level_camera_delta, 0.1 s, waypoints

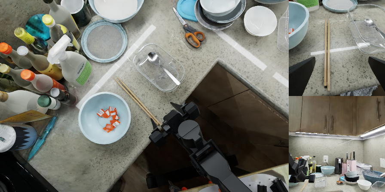R 64 752 68, -50 59 63, 78 -1 63, 86. Camera 835, 0 99 17, 100 0 0

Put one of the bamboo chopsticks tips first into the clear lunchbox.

R480530485500498500500
